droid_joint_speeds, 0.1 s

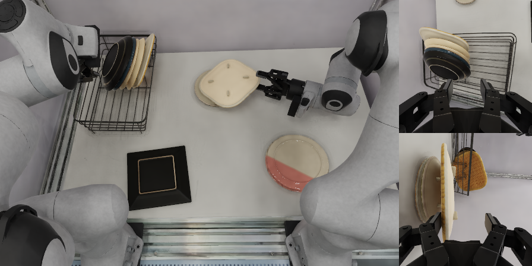R joints -13 39 1 -128 99 94 56, 537 -177 103, 38 92 -2, -3 4 100, 64. L joints 12 -40 -7 -160 -18 144 63, 423 323 336, 44 -7 -89, -90 -1 -44, 42. Camera -154 5 973, 48 3 -87, -1 -100 -4

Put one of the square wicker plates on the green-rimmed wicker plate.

[0.23, -0.08, 0.03, -0.05, 0.15, 0.48, 0.02, 0.24, 0.00, 0.00, 0.00, 0.00, 0.00, 0.00, 0.00, 0.51]
